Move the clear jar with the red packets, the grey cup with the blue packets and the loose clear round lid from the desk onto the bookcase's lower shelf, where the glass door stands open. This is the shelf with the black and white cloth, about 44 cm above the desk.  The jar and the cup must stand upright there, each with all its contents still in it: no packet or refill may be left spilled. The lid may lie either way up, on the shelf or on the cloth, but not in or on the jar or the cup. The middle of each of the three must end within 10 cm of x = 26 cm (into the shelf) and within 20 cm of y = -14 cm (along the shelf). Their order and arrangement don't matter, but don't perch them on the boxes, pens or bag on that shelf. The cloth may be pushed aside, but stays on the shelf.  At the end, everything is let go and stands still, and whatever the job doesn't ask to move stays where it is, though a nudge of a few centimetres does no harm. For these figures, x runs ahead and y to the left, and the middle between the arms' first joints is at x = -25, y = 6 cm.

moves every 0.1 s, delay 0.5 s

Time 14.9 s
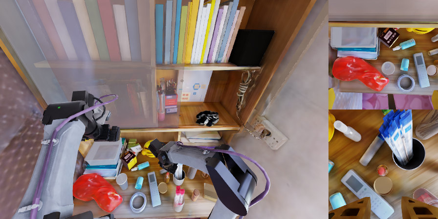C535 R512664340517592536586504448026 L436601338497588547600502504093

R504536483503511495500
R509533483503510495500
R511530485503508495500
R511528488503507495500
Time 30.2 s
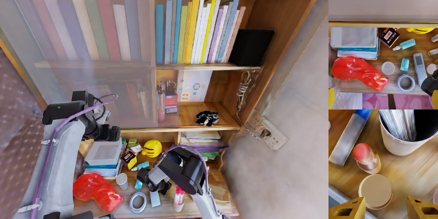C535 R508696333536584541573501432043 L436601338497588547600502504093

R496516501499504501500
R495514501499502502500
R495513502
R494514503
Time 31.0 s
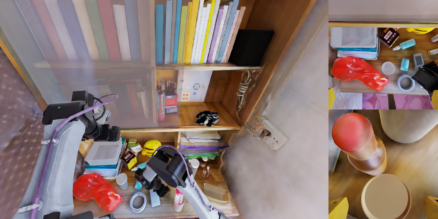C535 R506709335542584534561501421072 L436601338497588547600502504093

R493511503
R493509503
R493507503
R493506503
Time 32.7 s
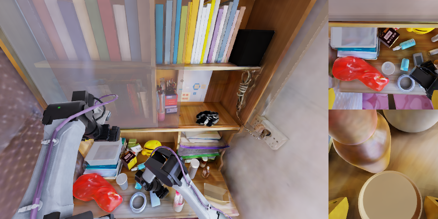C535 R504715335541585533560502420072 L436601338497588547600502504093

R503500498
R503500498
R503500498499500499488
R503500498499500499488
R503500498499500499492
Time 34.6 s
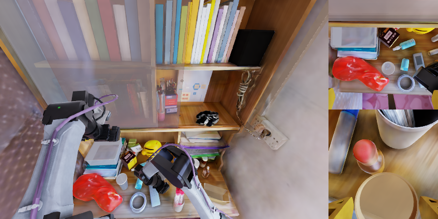C535 R506698335544585530559498419061 L436601338497588547600502504093

R492485499503499503490
R492485499503499503490
R492487500503499503490
R496491500
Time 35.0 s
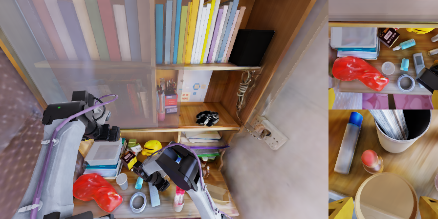C535 R506691334544585530559498419061 L436601338497588547600502504093

R499497501
hold
hold
hold
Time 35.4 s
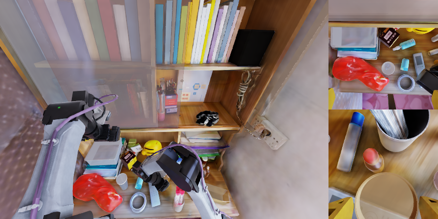C535 R504688334542585532559500420061 L436601338497588547600502504093

R506485500497498497490
R511469499495495494490
R517449504494489494490
R520437508494483496490
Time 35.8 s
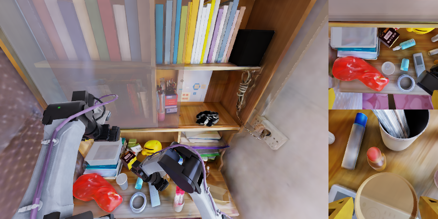C535 R504687334542585532559501420061 L436601338497588547600502504093

R528434512494481496490
R534436512494480495490
R538441510494480493490
R538444509495479492490
R537444509495478493490
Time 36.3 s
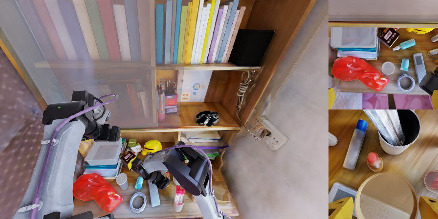C535 R505678334542585532564498423061 L436601338497588547600502504093

R534442511497478494490
R532439513498477495490
R530439514499477496490
R529442513499477497490
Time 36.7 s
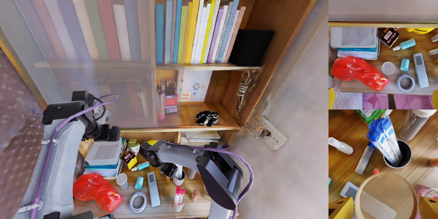C535 R513656338534587536575498434061 L436601338497588547600502504093

R527444513500476498490
R524447514501476498490
R521448517503476499490
R519450522505477500490
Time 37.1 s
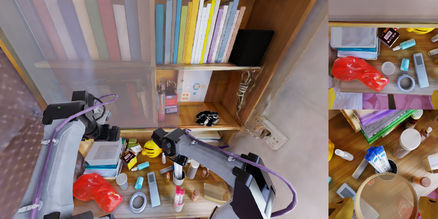C535 R524636340530586542585496448061 L436601338497588547600502504093

R517452526506477500490
R516455531507478501490
R514457535508479501490
R513464540509479501490
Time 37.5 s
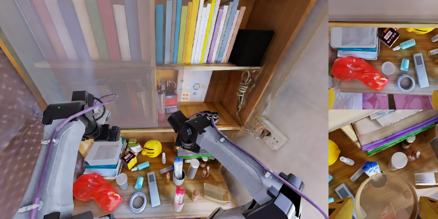C535 R535617344523585548593495464061 L436601338497588547600502504093

R511471546509479501490
R511478549509480501490
R512478552511480501490
R513480552513481501490
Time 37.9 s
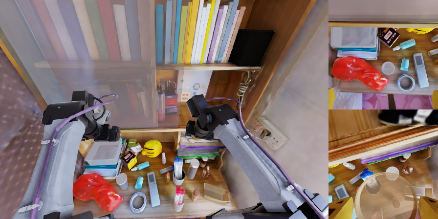C535 R544601348515582555597497478061 L436601338497588547600502504093

R513480553514482501490
R513482554515484502490
R514483554515485501490
R514486552514487501490
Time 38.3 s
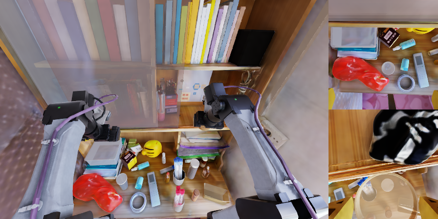C535 R552594356508581558599498490061 L436601338497588547600502504093

R514487551514488501490
R512488549513490501490
R511489547513491500490
R507489541512493500490
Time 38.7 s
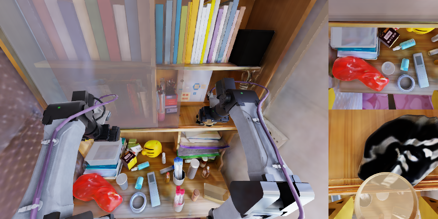C535 R559592364500580560600499500061 L436601338497588547600502504093

R506491538511494500490
R506492536511495500490
R506493535511495500490
R506496534510496500490
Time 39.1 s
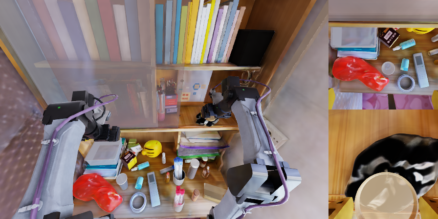C535 R563592372495579561600501506061 L436601338497588547600502504093

R505496534510496499490
R505495533511497499490
R504495531511497499490
R504496530510497500490
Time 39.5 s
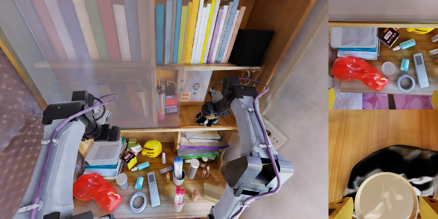C535 R564593376494579561600501509061 L436601338497588547600502504093

R504497528510497500490
R504497528509497500490
R504497528509497500490
R504498527509497500490
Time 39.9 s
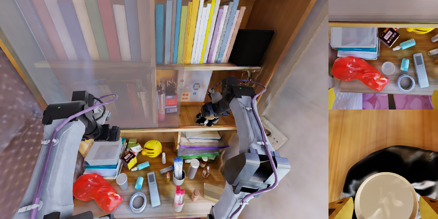C535 R565595377493580560600501510061 L436601338497588547600502504093

R504498527509497500490
R504498527509497500490
R504498525508497500490
R503497521508498499490
R502494515507499499490
R501494511506499499490
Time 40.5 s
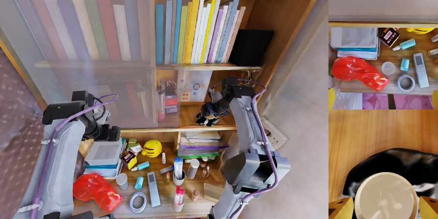C535 R565595378493579561600501510061 L436601338497588547600502504093

R501494507504500499490
R501496504
R500498501
hold
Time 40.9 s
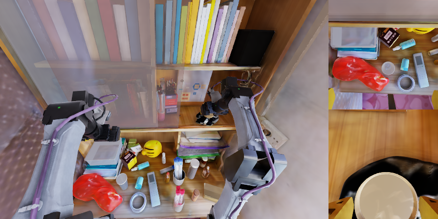C535 R565596382491577563599501512061 L436601338497588547600502504093

hold
hold
R500500499500500500515
R500500499500500500515
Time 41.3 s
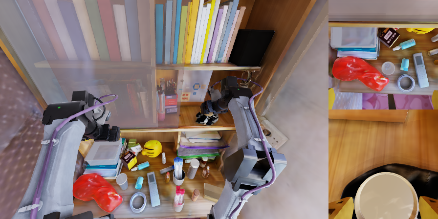C535 R565594385492574566599500513061 L436601338497588547600502504093

R500500499500500500511
hold
hold
hold
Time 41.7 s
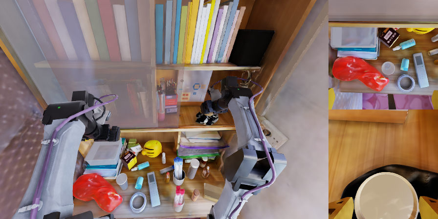C535 R565594385492574567599500513063 L436601338497588547600502504093

hold
hold
R500491488500499500500
R500484476500497500500
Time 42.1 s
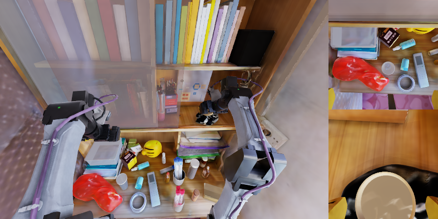C535 R565594385492574567599500513075 L436601338497588547600502504093

R497484461501494500500
R493485448502490500500
R488487445502489500500
R483494449504485500500
R479507455503481500500
R479514461503481500500
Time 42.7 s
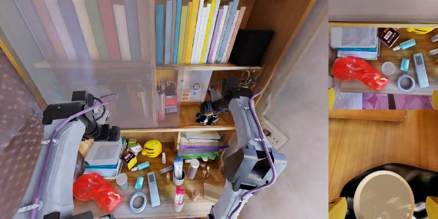C535 R566594384491574566599500513075 L436601338497588547600502504093

R479514468505480500500
R479514471507479500500
R480513474508480500500
R480516476508479500500
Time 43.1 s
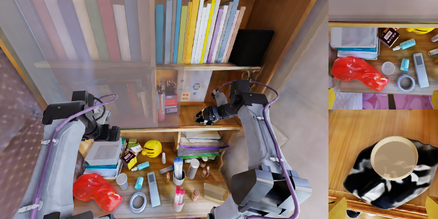C535 R564592368485573567597499523075 L436601338497588547600502504093

R480519478509478500500
R482518481508480500500
R482521481508480500500
R482522482509479501500
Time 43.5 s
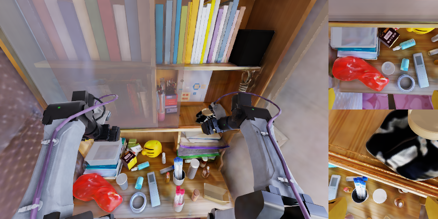C535 R559602357474574562592500539075 L436601338497588547600502504093

R483523482508480501500
R483524483508480502500
R482525484509480502500
R483525484509481502500
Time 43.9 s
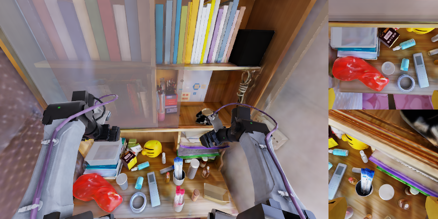C535 R555612350463572559584499555075 L436601338497588547600502504093

R482526485509481503500
R482527487509481503500
R483524489508483504500
R483527491507483505500
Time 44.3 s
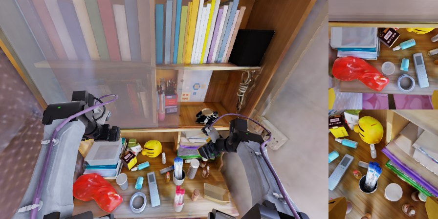C535 R552623345453570554573497568075 L436601338497588547600502504093

R482530493506483506500
R483529494505485506500
R482528490503485506500
R481527487503485506500
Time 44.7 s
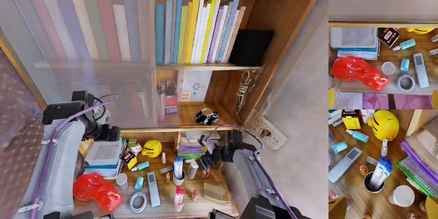C535 R548635340443567548561495579075 L436601338497588547600502504093

R482523486502487507500
R481523478500488507500
R480521473499488508500
R482516474499490507500
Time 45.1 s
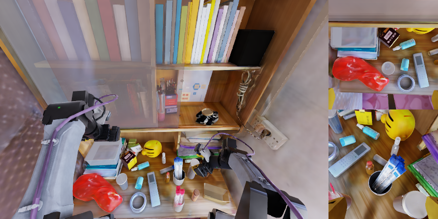C535 R545647338436564541549494587075 L436601338497588547600502504093

R483514470499491507500
R484513467499492507500
R484513463499493508500
R485512463499494508500
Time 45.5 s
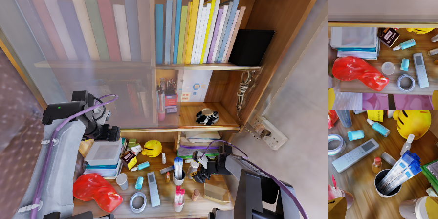C535 R542657334430563535540493591075 L436601338497588547600502504093

R487511467500495507500
R487511471501495507500
R487511476501495507500
R488512480501496507500
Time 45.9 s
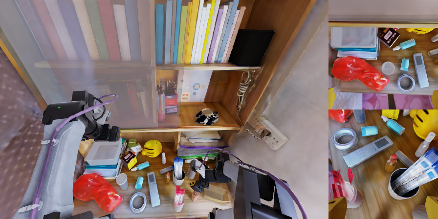C535 R538664325426561529532494595075 L436601338497588547600502504093

R488511484500496507500
R488510487500496507500
R490505491500498507500
R490503492499498507500
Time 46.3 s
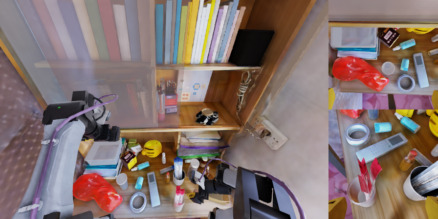C535 R536670316424560525527494596075 L436601338497588547600502504093

R489502492498498508500
R489502492497498508500
R488501491496498508500
R488500491496498508500
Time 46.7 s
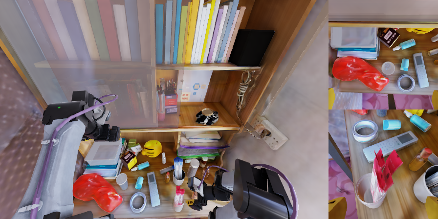C535 R534676312422558523523493597075 L436601338497588547600502504093

R488499491495497508500
R487499489494497508500
R487498488493497508500
R488496489494498508500
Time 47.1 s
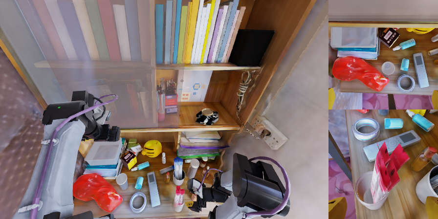C535 R534679311421557522522493597075 L436601338497588547600502504093

R489494490494499508500
R490492491494499507500
R490492491494499507500
R491492490494500507500
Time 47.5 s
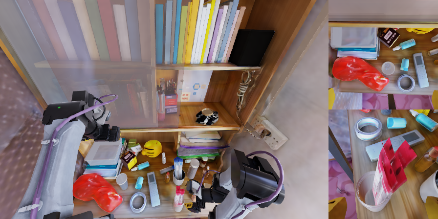C535 R532682311420557520520494598075 L436601338497588547600502504093

R491492491494500507500
R492493491494500507500
R493494490493500506500
R495496491494500504500
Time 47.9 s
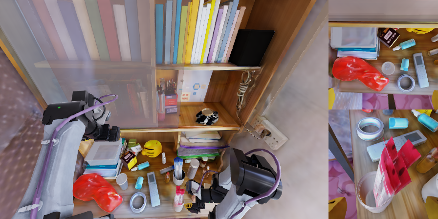C535 R532682310419556519519494598075 L436601338497588547600502504093

R497497493495500502500
R498498495497500501500
R499499497
hold
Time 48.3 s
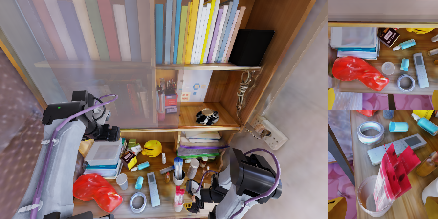C535 R530681310417553518519496598075 L436601338497588547600502504093

hold
hold
hold
R500507508503501499500
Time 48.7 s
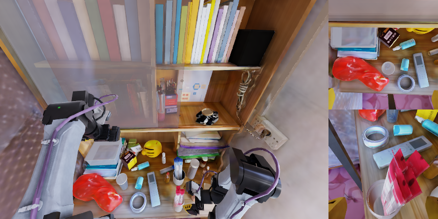C535 R530680308416552516519501598075 L436601338497588547600502504093

R499514516506502498500
R497519517507503498500
R497522517507503498500
R497521518507503498500
R497519519507503498500
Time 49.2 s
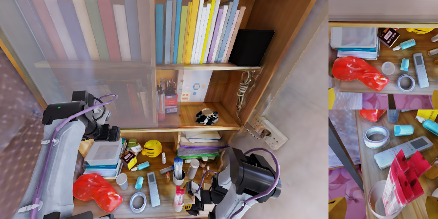C535 R529680308416552516519501598075 L436601338497588547600502504093

R497518518507503499500
R496517517507503499500
R496516513505502500500
R495514509504501500500
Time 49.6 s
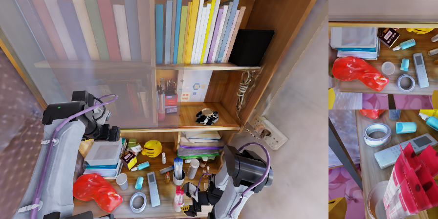C535 R527685308416552515518501598075 L436601338497588547600502504093

R497510508504501500500
R498507506503501500500
R500504506503501500500
R501503505503501499500
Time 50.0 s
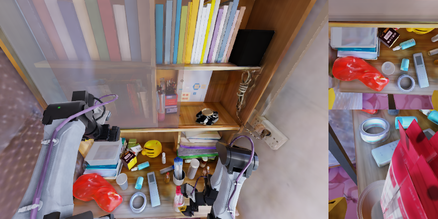C535 R524692309416552515518501598075 L436601338497588547600502504093

R501503505503501499500
R501502505503501499500
R501502505503501499500
R501502504
